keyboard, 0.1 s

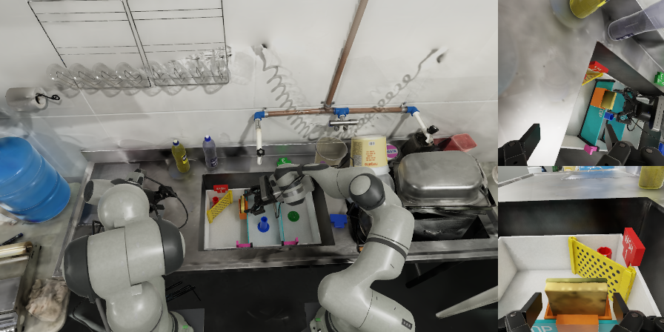R -24 1309 670, -88 47 -5, -5 1 100, 85. L -326 1085 567, 50 80 33, 72 -60 35, 79. Camera 1250, 0 83 56, 100 0 0

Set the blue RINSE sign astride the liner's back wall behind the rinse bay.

R> z3
